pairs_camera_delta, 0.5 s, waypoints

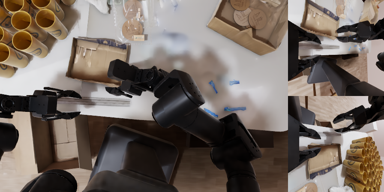R -117 -46 762, -70 0 71, 18 -97 18, 35. L -233 31 748, 58 6 81, -6 100 -3, 44. Camera 851, 4 -3 -100

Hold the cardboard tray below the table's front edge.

R: position x=-14 y=-4 z=+11 rotation rx=+0.9 ry=-2.8 rz=+0.7 grip=-1 | L: position x=+3 y=-4 z=+19 rotation rx=+0.1 ry=-4.8 rz=+0.4 grip=-1
